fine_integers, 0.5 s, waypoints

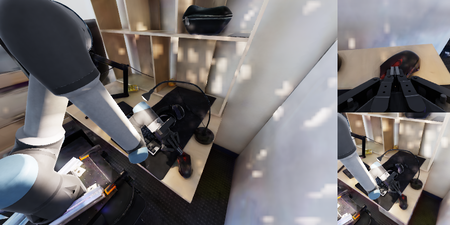R 428 -293 58, 0 -81 -59, -100 0 0, 1. Camera 170 -418 554, 61 44 -65, 58 -81 0
42762,-29325,5794,16581,-16552,8392,121

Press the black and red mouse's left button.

42752,-26944,8737,16559,-16548,8429,4232
